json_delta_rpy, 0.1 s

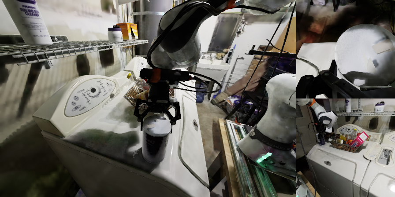R 444 310 93, -25 63 -73, 93 36 0, 84. Camera 380 529 356, 35 -78 -52, -90 -43 5

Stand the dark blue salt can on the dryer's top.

{"arm": {"position": {"x": 2.6, "y": -6.6, "z": 7.8}}}
